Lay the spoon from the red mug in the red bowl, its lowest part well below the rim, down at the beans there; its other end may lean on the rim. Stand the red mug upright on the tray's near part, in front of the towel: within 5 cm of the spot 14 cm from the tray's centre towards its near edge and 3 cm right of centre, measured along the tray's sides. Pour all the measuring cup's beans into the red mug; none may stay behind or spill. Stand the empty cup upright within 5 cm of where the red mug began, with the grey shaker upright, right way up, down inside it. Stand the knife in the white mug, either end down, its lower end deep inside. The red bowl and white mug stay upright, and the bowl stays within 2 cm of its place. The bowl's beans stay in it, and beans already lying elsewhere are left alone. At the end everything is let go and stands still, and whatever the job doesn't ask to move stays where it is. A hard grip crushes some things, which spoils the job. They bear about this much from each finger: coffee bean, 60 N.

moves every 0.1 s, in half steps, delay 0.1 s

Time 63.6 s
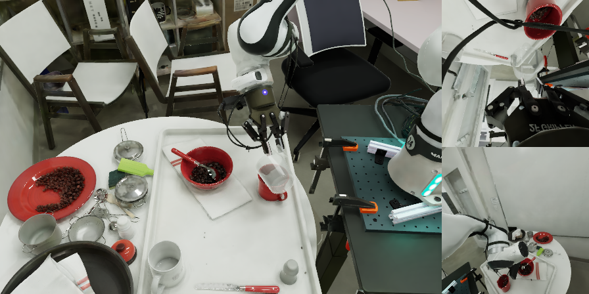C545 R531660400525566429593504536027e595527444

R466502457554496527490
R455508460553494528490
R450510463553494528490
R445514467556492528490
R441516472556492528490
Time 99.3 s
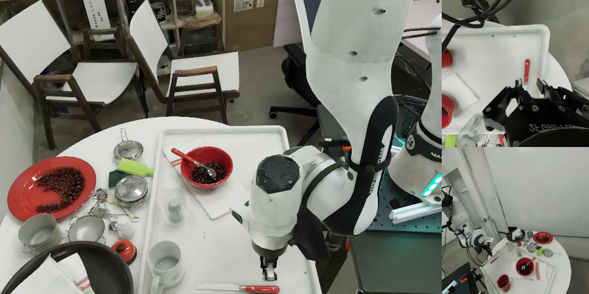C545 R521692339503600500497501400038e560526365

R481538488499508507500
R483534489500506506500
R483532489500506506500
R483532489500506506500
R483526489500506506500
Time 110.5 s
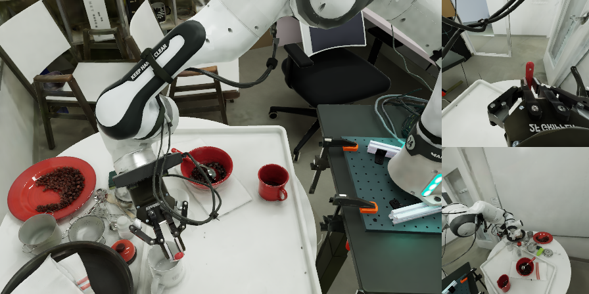C545 R474660331544543421412502453015e540560403

R481562517506494508490
R483554517506492508490
R488550519506492508490
R492538517504490507490
R495536514504490507490
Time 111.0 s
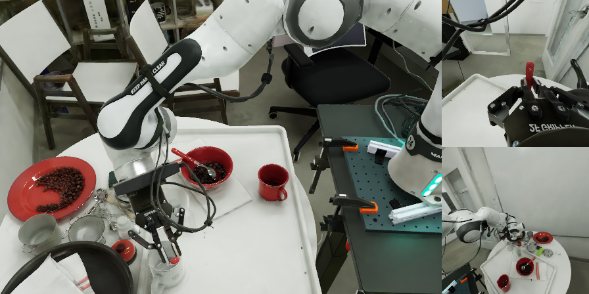C545 R472669333542544421411502454015e539569403

R496534516504490507490
R496534516506492506490
R496536516506492506490
R499536516506492506490
R499536516506490506490
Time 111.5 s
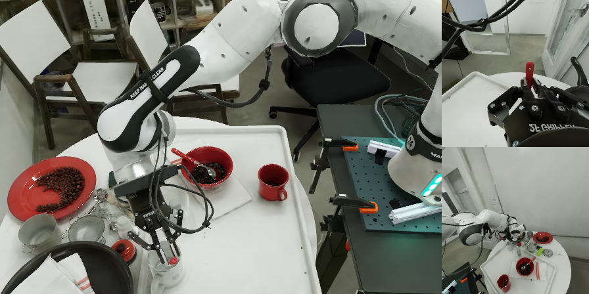C545 R470672334542543420411502454015e538573403

R499530513506490506490
R500524511507490507490
R500520508507492507490
R503516508507492507490
R503516508507492507490
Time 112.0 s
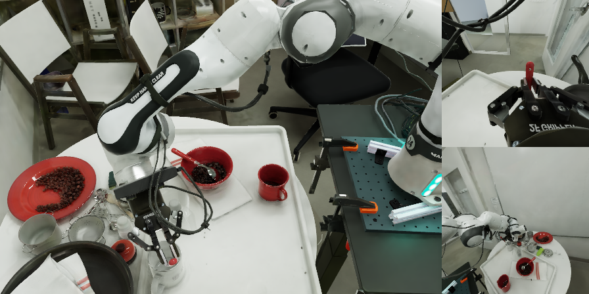C545 R470675335542543420411502454015e538575402

R503516508507492507490
R502514507506492506490
R502508504504494504490
R500504503
hold
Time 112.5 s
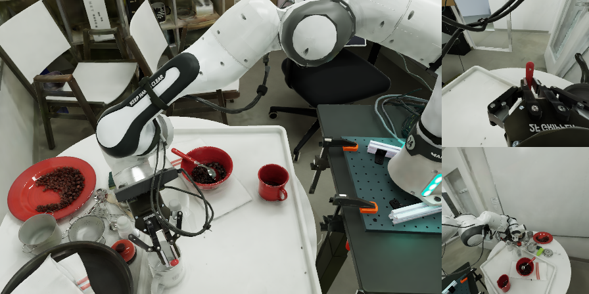C545 R470677336544547423413501451015e537576401

hold
hold
hold
hold
hold
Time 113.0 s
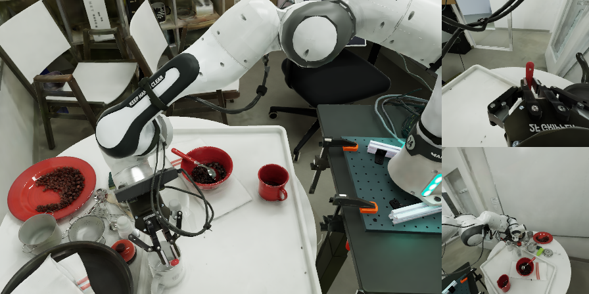C545 R470677336544547424413501450015e537576400

R500498500497502500525
R500498500497502500525
R500498500497502500524
R500498500499502499516
R500498497499502499507
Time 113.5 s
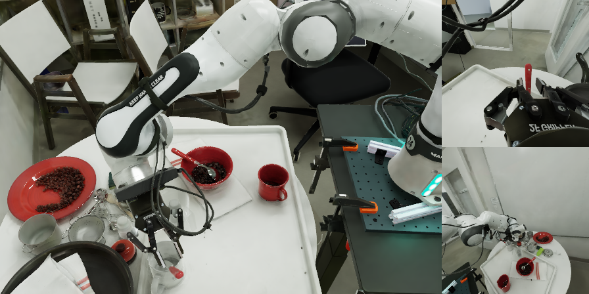C545 R470677336544547424413501450037e537576400

R501498496
R501498496
R501498496
R501498496
R501498496
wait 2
R484480526
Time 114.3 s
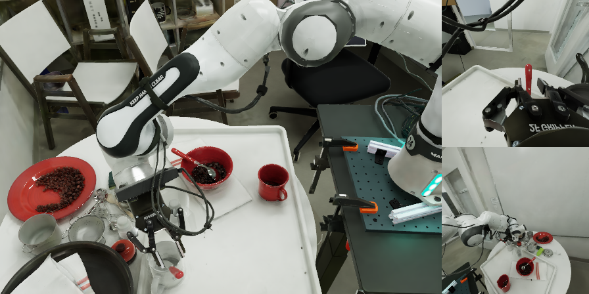C545 R471677336544547423413501450040e538576401

R466460553
R461428565
R459406566
R469390550
R478380535
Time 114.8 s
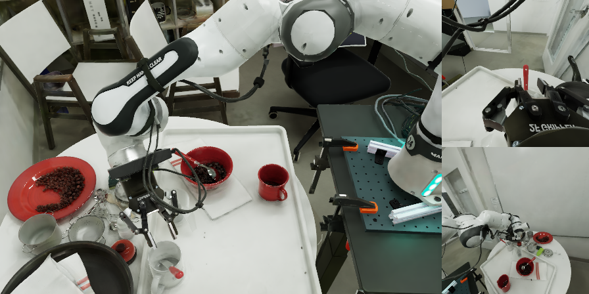C545 R466668344543545422412499452040e538575404

R489410517506496500500
R497446506507496498500
R504478501506496497500
R508496500506498497500
R508502500506498497500
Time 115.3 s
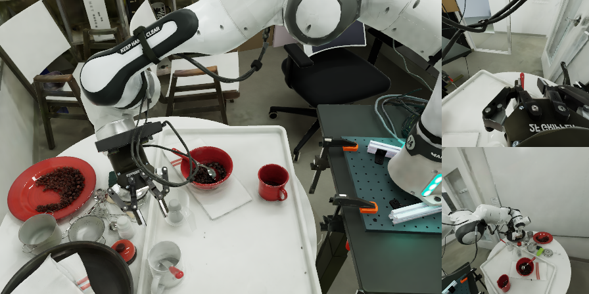C545 R463654347543545422413498451040e539569406

R506502500
R504500501
hold
hold
R502500504
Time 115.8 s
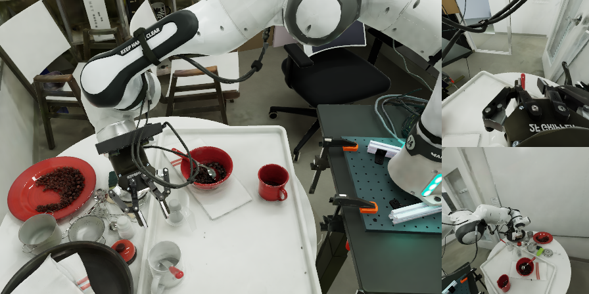C545 R463654347544545422413500451040e539568405

R503500506
R503500506
R503502503
hold
hold
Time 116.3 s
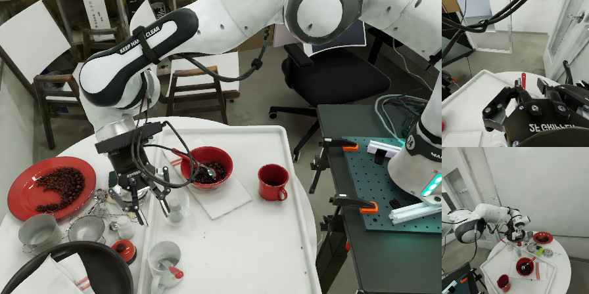C545 R463654347544547423413501450040e539568405

hold
hold
hold
hold
hold
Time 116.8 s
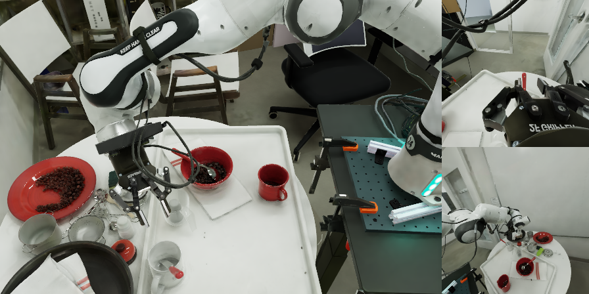C545 R464655347544547424413501450040e539567405

hold
hold
hold
hold
hold
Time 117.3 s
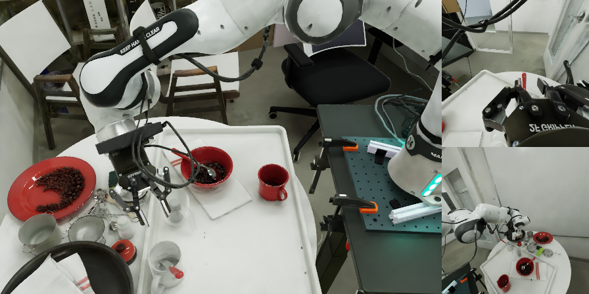C545 R464655347544547424413501450040e539567405

hold
hold
hold
hold
hold
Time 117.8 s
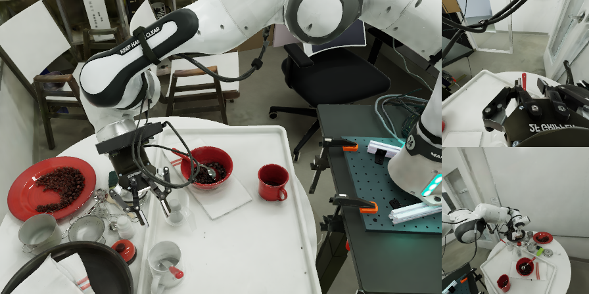C545 R464655347544547424413501450040e539567405

done
